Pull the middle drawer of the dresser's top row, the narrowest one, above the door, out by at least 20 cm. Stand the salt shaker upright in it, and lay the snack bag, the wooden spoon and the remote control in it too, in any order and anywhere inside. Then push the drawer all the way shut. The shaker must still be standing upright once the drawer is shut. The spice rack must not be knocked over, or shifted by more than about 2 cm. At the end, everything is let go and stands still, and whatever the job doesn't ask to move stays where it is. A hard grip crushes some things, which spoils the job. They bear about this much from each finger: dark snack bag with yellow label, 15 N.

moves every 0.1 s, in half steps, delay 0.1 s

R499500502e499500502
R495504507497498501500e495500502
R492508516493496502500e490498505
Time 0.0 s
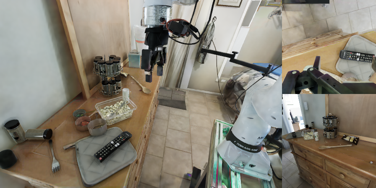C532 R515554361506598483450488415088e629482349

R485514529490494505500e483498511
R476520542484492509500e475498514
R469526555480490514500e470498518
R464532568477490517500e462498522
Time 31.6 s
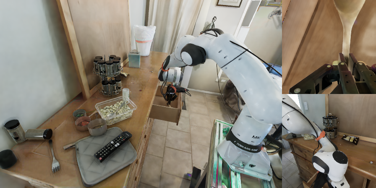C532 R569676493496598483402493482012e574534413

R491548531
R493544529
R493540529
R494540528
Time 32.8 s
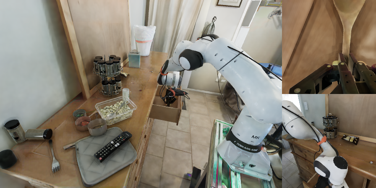C532 R569683494496599484402493482012e573540416

R496518522
R499514515
R499508508
R497502503
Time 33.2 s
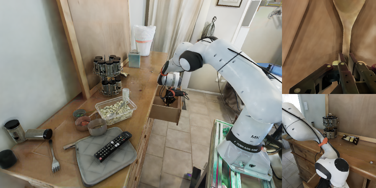C532 R569686497494599485402491482012e574542417

R496498499
R497496497
R500496496
R501496496
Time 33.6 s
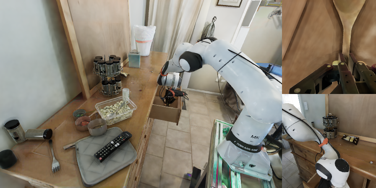C532 R568686497494599485402491481012e575543418

R501496496
R501496496
R501496496
R501496496
R501496496
R501496496
R501496496
R501496496
R501496496
R503496497
R503496497
R503498497498502499523
R501498498500502500523
R501500498500502500523
R501500498500502500515
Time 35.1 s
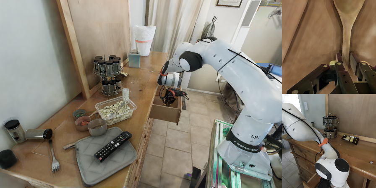C532 R568686497494599485402491481025e574543417

R500500500500502500505
hold
hold
hold
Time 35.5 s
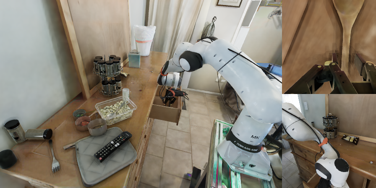C532 R568685497494599485402491482035e574542417

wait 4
R500480500
R500456500
R500416496
R500384489
R500358477
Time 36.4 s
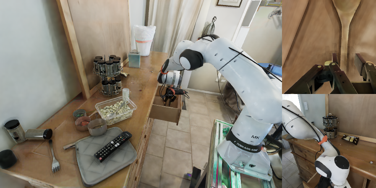C532 R568680498494599487402492483035e574538415

R503342465494498500500
R503340452492498499500
R501342441492498499500
R496352426494500500500
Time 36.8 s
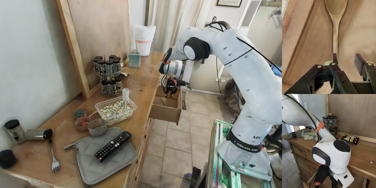C532 R567658497494599488402492483035e575524408

R492360414494500500500
R485376398494504500500
R479388390492506499500
R477408391492510499507
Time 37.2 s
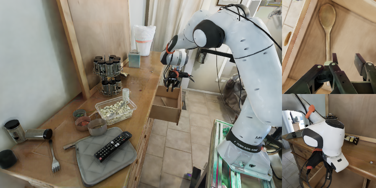C532 R565638488494599487402492484035e579508396

R477424395494512500507
R482442410494512498506
R483448415496514499505
R482450418497514497505
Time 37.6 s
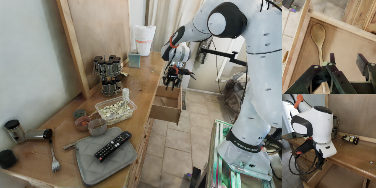C532 R560628474493599485401491491043e585498385

R482454429499514497500
R478452428501514498505
R476450427500516500505
R478452434502514501500
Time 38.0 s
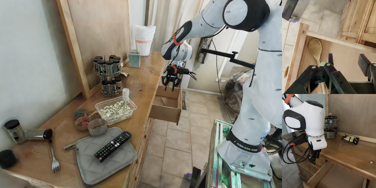C532 R556622461493598483400493500050e592491378

R477450431502516501505
R475448431502516501505
R475448435501516503500
R473446434501516503505
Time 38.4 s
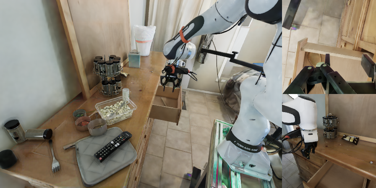C532 R552617448494598483400495509058e605486373

R474446433501518503505
R474448439501516503500
R468450437503516503500
R467450434503518503500
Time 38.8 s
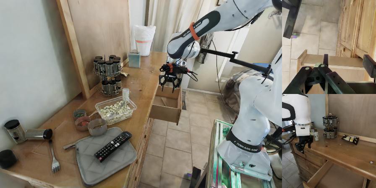C532 R547611437493598482402496517063e618484371

R472456443504516501500
R470462444502516501505
R467466445502516501505
R473472453503514499505
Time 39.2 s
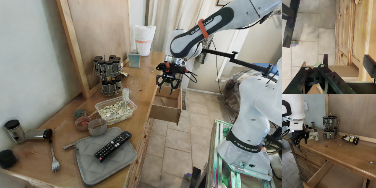C532 R540607424490598481403495525068e627483370

R468480454505512498500
R464484452505512498500
R466488459505512498500
R461490456505512498500
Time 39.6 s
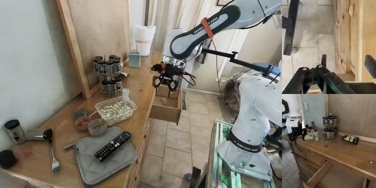C532 R535605415490598481404496529068e629483368

R454492451504514500500
R454492453503514499500
R449492449502514501500
R444492445502514501500
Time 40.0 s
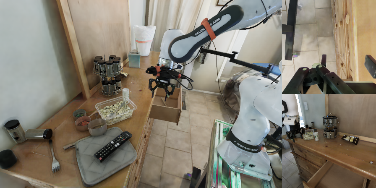C532 R529605405490598483406497534068e628483367

R446494450502512501500
R443498447501512498500
R441500446501512498500
R443502453501512498500
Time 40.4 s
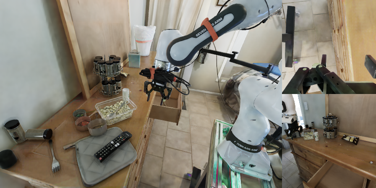C532 R521604393489598482408497540068e626483365

R439502452503512499500
R434500449501514496500
R435500452501512496500
R429498450501512496500
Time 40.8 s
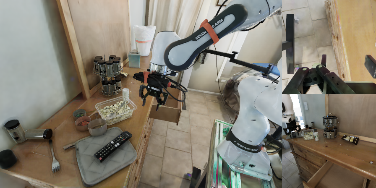C532 R515604382488598482411497545068e622482363

R425500448503512499500
R428500454503512499500
R427500449501512498500
R425500444501514496500
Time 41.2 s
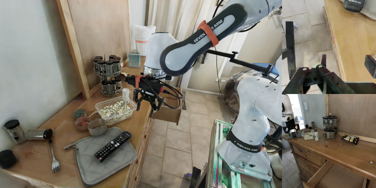C532 R508604372488598483413497549068e617482361

R427500449501512496500
R422502445501512498500
R419502442501512498500
R424504446501512498500
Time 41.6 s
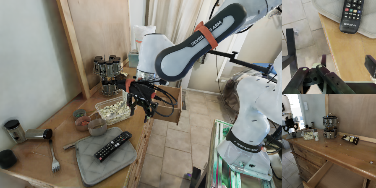C532 R500604362487598483416498554068e612483359

R421504443501512498500
R421504438501512498500
R423504443499512497500
R426504447499510497500
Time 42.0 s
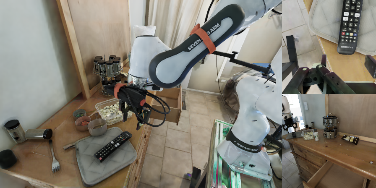C532 R494604353487598484418499558068e606484357

R430504454499510497500
R436504461501508498500
R442504467501508498500
R452502475501506498500
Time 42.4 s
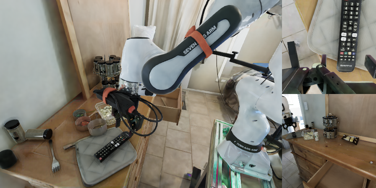C532 R488605345487598484421499561068e601485355

R456502481
R461502485
R463502486500504500500
R463502486
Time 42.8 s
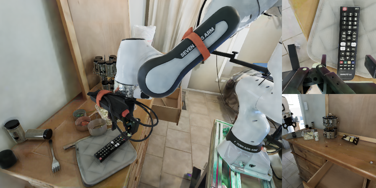C532 R485605342487598484422500563068e598486353

R463502486
R463502486501504498500
R466502489
R470504495
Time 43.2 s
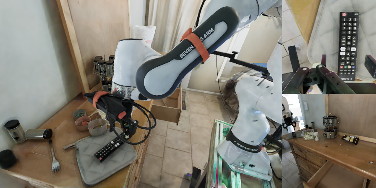C532 R483605339486598484423500564068e597486353

R475504499
R476502502
R476502502
R478500502
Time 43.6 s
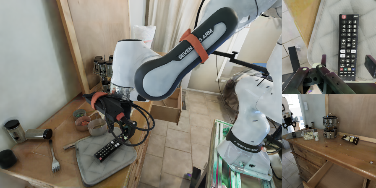C532 R482605339486598484423500564068e596486352

R480502501
R489502502
R497502503
hold
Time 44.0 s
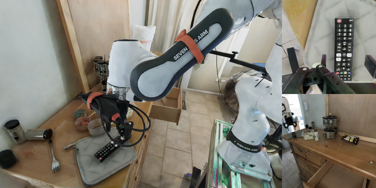C532 R479605339486598485423499564068e594487352

R503498503
R505496504
R503498503
R504498501
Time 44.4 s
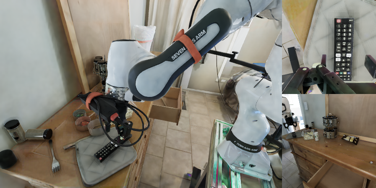C532 R479605339487598484424500564068e593487352

R504498501
R504498501
R504498501
R504498501
R504498501
R504498500
R504498500
R504498500
R504498500
hold
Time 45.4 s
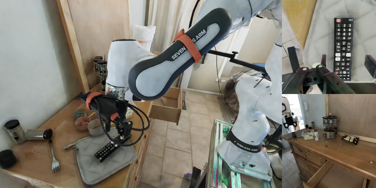C532 R479605339487598485423500564068e593487352

hold
R504502501
hold
hold
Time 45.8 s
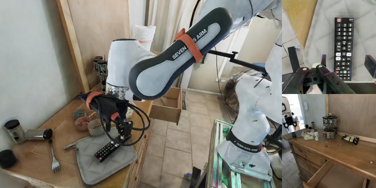C532 R479605339487598485423500564068e594487352

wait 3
R499514504
R502530507499502502500
R501546509
R495554509
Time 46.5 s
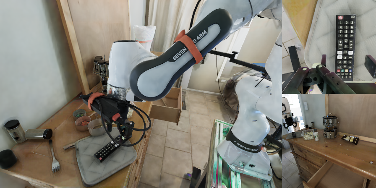C532 R481606340488598485424501565068e594487352

R490552505
R485548499
R484542496
R482536496
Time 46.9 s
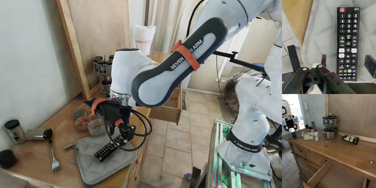C532 R482613341488598486424501565068e591488352

R484534496
R484526498
R484526498
R484526498
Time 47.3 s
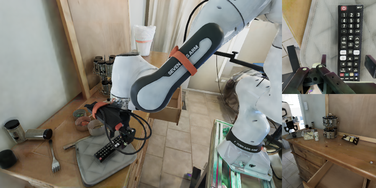C532 R482616341488598486424501565068e590489351

R484528496
R484524496
R484520496
R484516496
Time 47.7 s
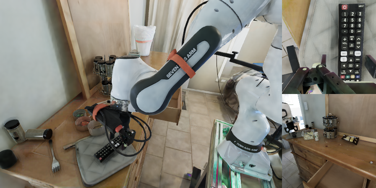C532 R482618341488598485424501565068e588489351

R484512498
R485510499
R489508500
R492504499
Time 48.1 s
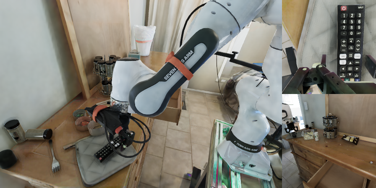C532 R481619341487598485424500565068e587490351

R493500497
R494496498
R494496498
hold
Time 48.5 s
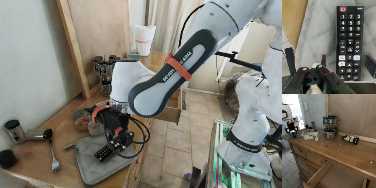C532 R480620341486598484424500565068e587490351

hold
hold
hold
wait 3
R502500501501502498460
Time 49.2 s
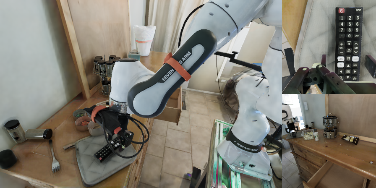C532 R480620341486598484424499565068e586490351

R502500501501502498460
R502500501501502498460
R503500499501502498460
R502500501501502498460
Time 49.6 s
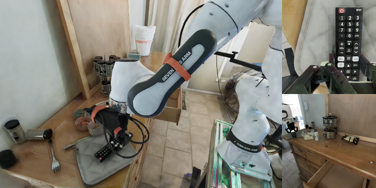C532 R480620341486598484424500565044e586490351

R502500501500500500460
R502500501500500500460
R502500501500500500460
hold
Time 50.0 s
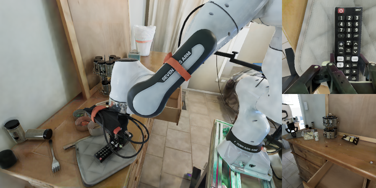C532 R480620340487598484424500565043e587490351

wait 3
R500476500
R499454502
R507424509
R517398517
R537394531
R557398541
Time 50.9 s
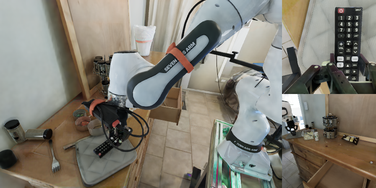C532 R480610342487598484424501565043e592488352

R577424550
R592450556
R592470552
R590480555501494503490
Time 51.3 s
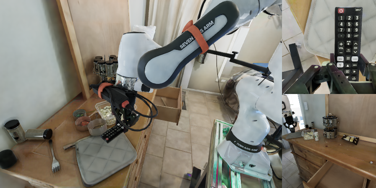C532 R489601350487598484425501567043e603484356

R589484559501490503490
R581486556501488503490
R579486562500484504490
R575488567500480504490
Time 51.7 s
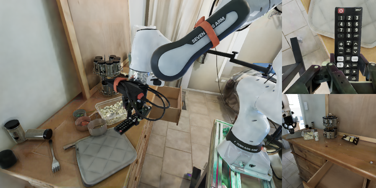C532 R498600357488598484424502565043e611483358

R570490563500480504490
R566494568500476504490
R564496573500470504490
R559496569500470504490
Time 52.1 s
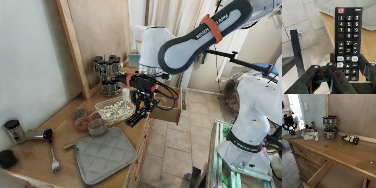C532 R507600369490598483418501557043e619482360

R558498573500470504490
R558498573500468504490
R554500567501468503490
R555500570501468503490
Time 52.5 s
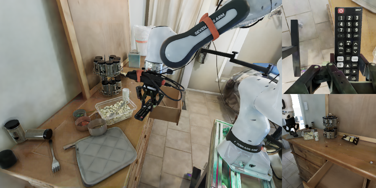C532 R514600381492598481411502545043e622482362

R556500572501468503490
R553500569500470504490
R552498571500468504490
R554498574500466504490
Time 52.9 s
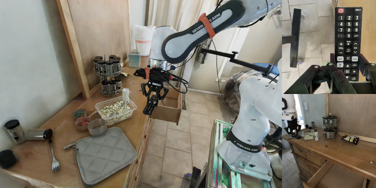C532 R520601391495598480406502535043e623482363

R549498570500468504490
R550498572501468503490
R548496576501468503490
R543496574501468503490
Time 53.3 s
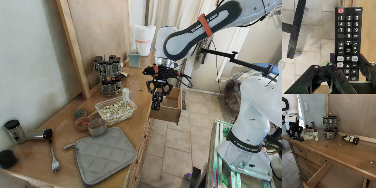C532 R528602402497598479402501521043e624482365

R541500577501470503490
R542506582502470501490
R539508579502472501490
R538516581503474499490
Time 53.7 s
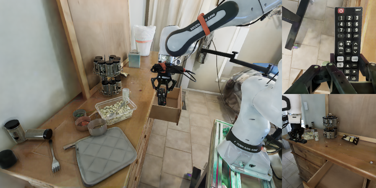C532 R536603414498598479400500507043e624483366

R539522585501474498490
R534524579501478498490
R534530581501480498490
R532536580503484499490
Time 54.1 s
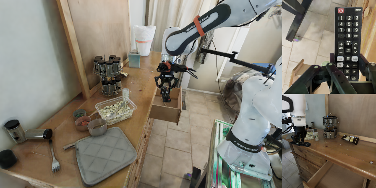C532 R542606425501598479400500498043e620483368

R526536574500486500490
R524540577501488503490
R522544583501490503490
R518544582503490503490
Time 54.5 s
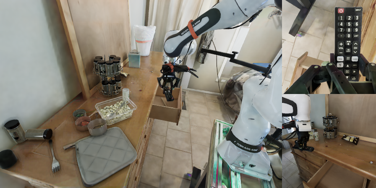C532 R548611435503597478400501494043e612484371

R519546586503490503490
R520548589503490503490
R519546586503490503490
R522548589506490502490
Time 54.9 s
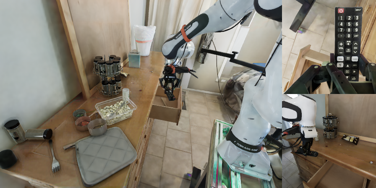C532 R553617445503597477400501491043e604487375

R523550592506490502490
R521548587506490502490
R522548589506490502490
R523550592506490502490
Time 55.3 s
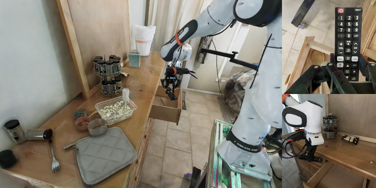C532 R558624455504597477401501488043e595491380

R521548587505492504490
R518554588504492506490
R516562587504492506490
R511558579504492506490
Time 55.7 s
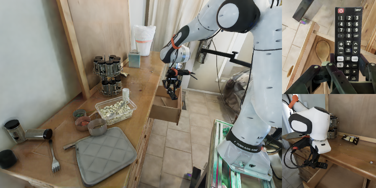C532 R562629464503597477401500486043e589496385

R507568577503492510490
R502574575504492512490
R500570568504492512490
R499578566503494514490
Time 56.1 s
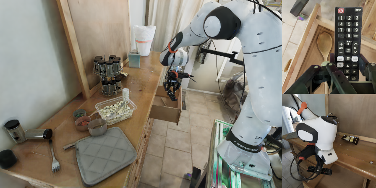C532 R564640474499597476401496485043e583504395

R494584562503494516490
R491580559504496517490
R490586556505496515490
R485590552505496515490
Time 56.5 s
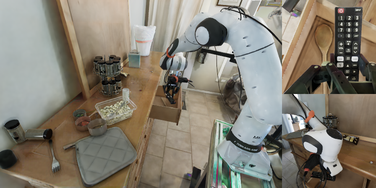C532 R565651479493597475402489484043e581513403

R482584549506496513490
R479588544505496510490
R476590542505496508490
R475582538506496507490
